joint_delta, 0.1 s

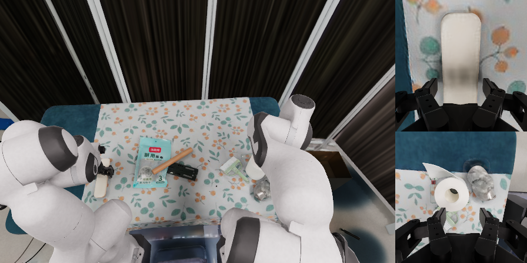R joints -24 -33 5 -156 3 124 16, 332 -366 256, 0 0 -100, -99 -13 0, 52. L joints 51 7 -23 -163 16 169 -37, 324 392 30, 0 0 -100, 7 -100 0, 69. Camera -121 -33 1104, 55 -3 -83, -1 -100 3

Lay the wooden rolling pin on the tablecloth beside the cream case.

R500500500500500500500499 L525466458492431478550505
